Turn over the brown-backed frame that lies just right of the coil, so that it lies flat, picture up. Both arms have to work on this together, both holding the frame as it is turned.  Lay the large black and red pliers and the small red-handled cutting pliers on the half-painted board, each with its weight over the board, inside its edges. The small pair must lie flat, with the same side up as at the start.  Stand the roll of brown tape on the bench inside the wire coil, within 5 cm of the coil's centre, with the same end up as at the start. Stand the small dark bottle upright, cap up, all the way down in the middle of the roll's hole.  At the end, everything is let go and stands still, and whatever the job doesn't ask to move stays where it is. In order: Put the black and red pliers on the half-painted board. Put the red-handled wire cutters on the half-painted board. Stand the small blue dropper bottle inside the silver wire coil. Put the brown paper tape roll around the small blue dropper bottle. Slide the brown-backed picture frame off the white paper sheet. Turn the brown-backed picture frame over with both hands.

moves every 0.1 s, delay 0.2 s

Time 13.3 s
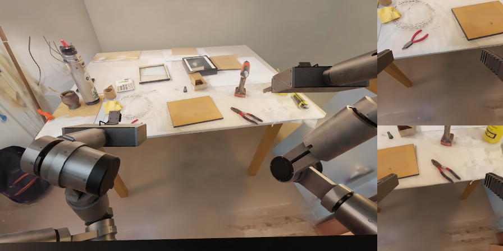C544 R573568357500565576600500500092e559584298 L453590342500561580600501500093e444611278 E500545

B517491496
B517491496
B517491497
B517492497
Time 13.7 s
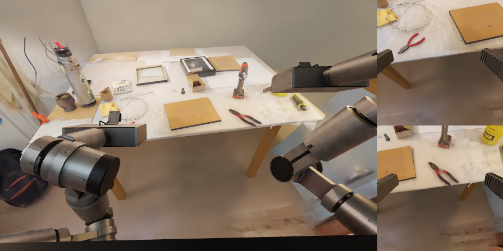C544 R574572365499565576600500501092e561588306 L454594349499561580600501500093e446615285 E500545

B517492497
B517492497
B517492496
B517492496
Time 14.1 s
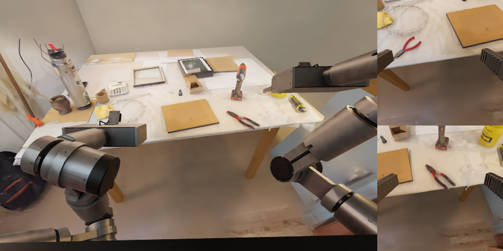C544 R571569362499565576600500502092e559586302 L452591345499561580600501501093e444612281 E500545

B517492497
B516492497
B516492497
B517492497
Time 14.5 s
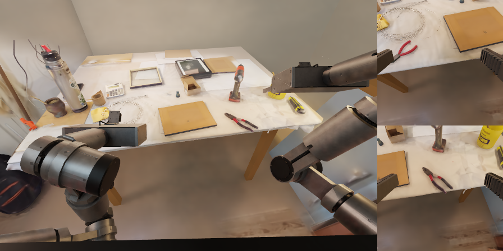C544 R572576363499565576600500502092e559592303 L452598346499561580600501501093e444619282 E500545

B517492497
B517492496
B517491496
B517491496
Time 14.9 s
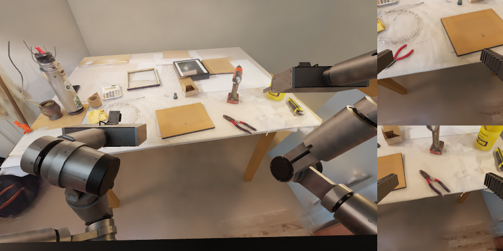C544 R572571363499565576600500502092e559587304 L452593346499561580600501501093e444613282 E500545

B517491497
B517492497
B517492497
B517492497
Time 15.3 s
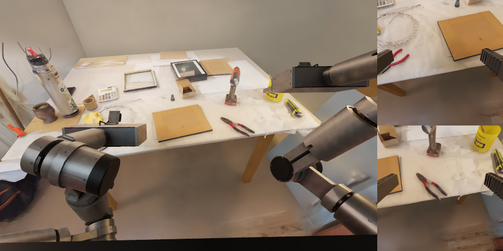C544 R574571362499565576600500501092e562588302 L454593345499561580600501501093e447614281 E500545

B517492497
B517492496
B517492496
B517492497
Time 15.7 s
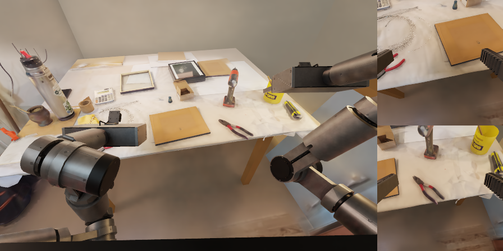C543 R571569363498565576600500502092e559586304 L452591345498561580600501502093e445612281 E500545

B517492497
B517492497
B517492497
B517492496
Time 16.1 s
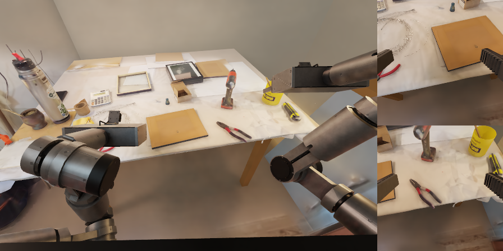C544 R573570362498565576600500502092e560587302 L453592345499561580600501501093e446613281 E500545

B517492496
B517492497
B517492497
B517491497
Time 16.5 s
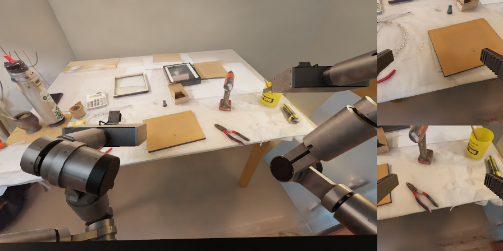C544 R571571363498565576600500502092e559587304 L451593346498561580600501502093e444614282 E500545

B517491497
B517491496
B517492496
B517492497
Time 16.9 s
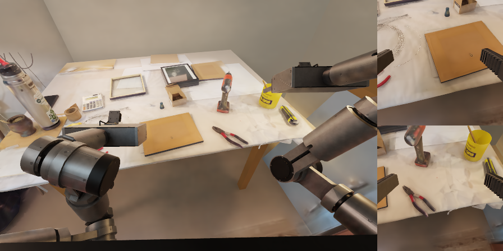C542 R571567365498565576600500502092e558584306 L451590348498561580600501501093e444610284 E500545

B517492497
B517492497
B517492497
B517492496
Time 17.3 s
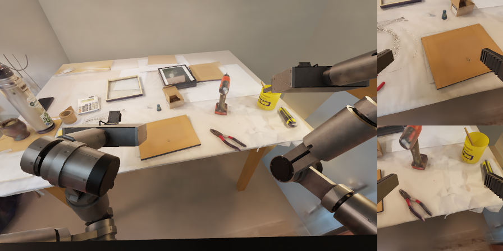C544 R573572363499565576600500502092e560589303 L453594346499561580600501501093e445615282 E500545

B517492496
B517492497
B517492497
B517492497
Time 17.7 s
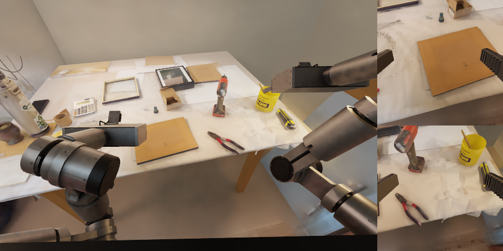C543 R576571364498565576600500502092e564587304 L456593346498561580600501502093e449614282 E500545

B517492497
B517492496
B517492496
B517492497
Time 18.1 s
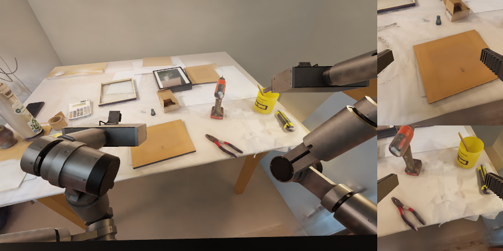C543 R572569364498565576600500503092e559586304 L452591346498561580600501502093e445612281 E500545

B517492497
B517492497
B517492497
B517491497
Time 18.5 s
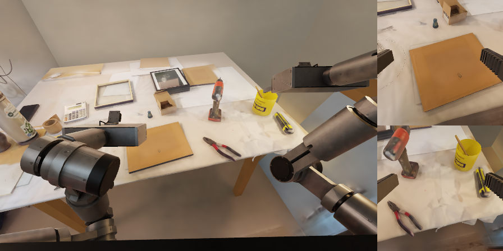C544 R575572359499565576600500501092e562588299 L455594342499561580600501501093e447615278 E500545

B517491497
B517491496
B517492496
B517492497
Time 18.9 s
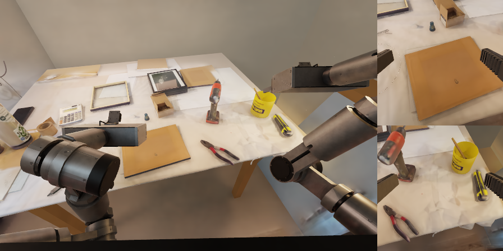C544 R571569363498565576600500502092e558585303 L451591346498561580600501501093e443612282 E500545

B517492497
B517492497
B517492497
B517492496
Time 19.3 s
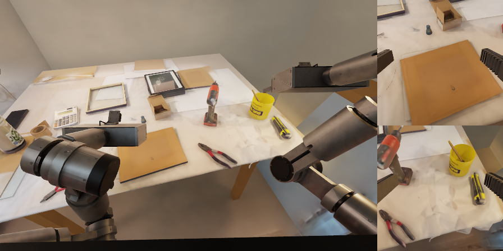C543 R571569365499565576600500502092e558585306 L451591348499561580600501501093e443612284 E500545

B517492496
B517492497
B517492497
B517492497
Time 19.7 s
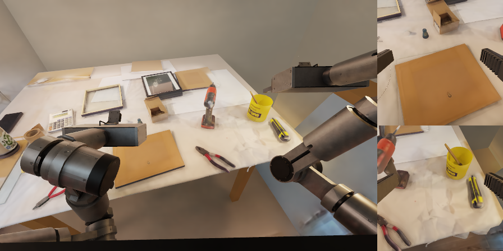C543 R576565364499565576600500501092e563582305 L456587347499561580600501501093e448608283 E500545

B517492497
B517492496
B517492496
B517492497
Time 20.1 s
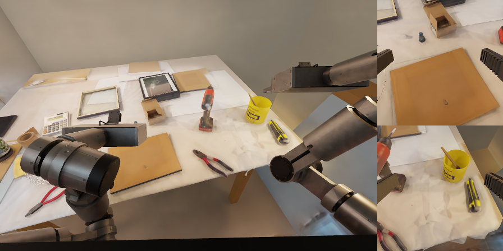C544 R573570363499565576600500501092e560587304 L453592346499561580600501501093e445613282 E500545

B517492497
B517492497
B517492497
B517492497
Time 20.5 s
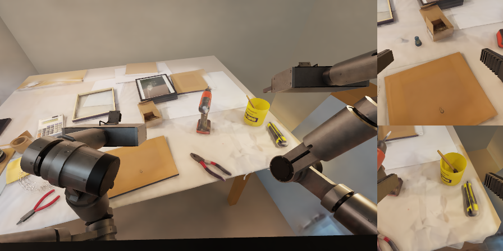C543 R574567360499565576600500501092e561584301 L454589344499561580600501500093e446610280 E500545

B517492496
B517492496
B517492497
B517492497
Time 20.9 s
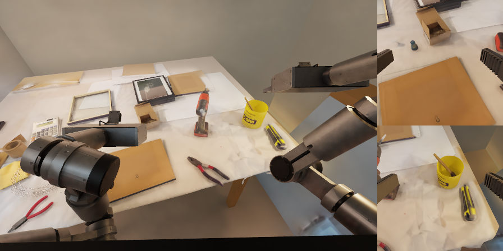C544 R573570363499565576600500502092e560587304 L453592346499561580600501501093e446613282 E500545

B517492497
B517492496
B517491497
B517491497
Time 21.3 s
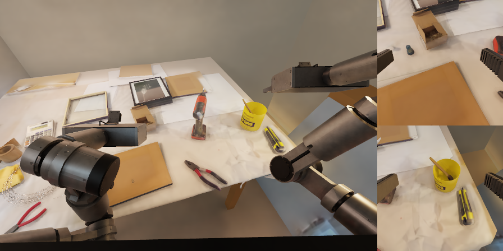C544 R573571364498565576600500502092e561588304 L453593346498561580600501501093e446614282 E500545

B517492497
B517492497
B517492496
B517492496
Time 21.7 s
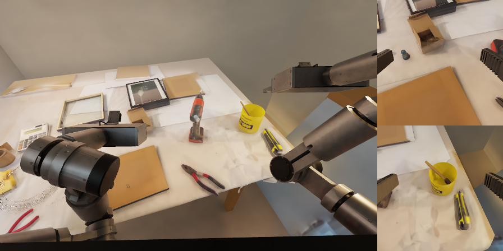C543 R572571365499565576600500502092e559587305 L452593348499561580600501501093e445614284 E500545

B517492496
B512494498
B508496499
hold
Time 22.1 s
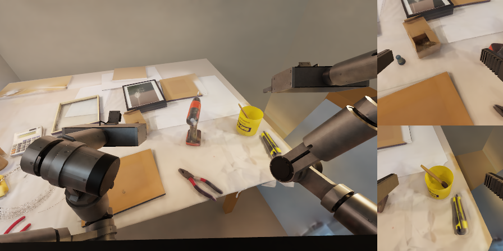C543 R568570364498565576600500502092e555586304 L448592347498561580600501501093e441613282 E500545

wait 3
L502499501500501501500e499499500
L507500503500504504500e499498501
L513501505499508508500e499497503
L519503506498513512500e499495505
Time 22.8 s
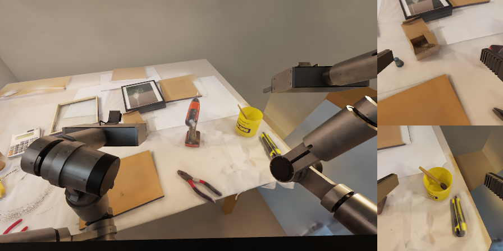C544 R568569363499565576600500501092e555586304 L449591347500560580600502499093e440612283 E500545

L525506508497517516500e498494506
L530510508496520518500e498493508
L533513508494523519500e498492509
L535518506493526520500e498491510
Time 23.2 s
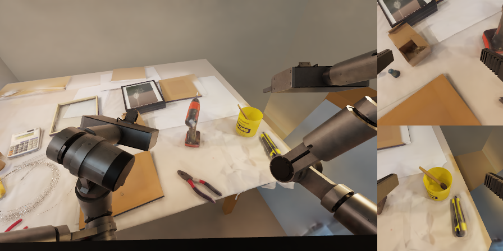C544 R568569363499565576600500501092e555586304 L458594350504564576595521477093e440611285 E500545

L536522504493528521500e497491510
L536526501491530521500e496491510
L534530497489531520500e497489511
L532532492488532518500e496490511
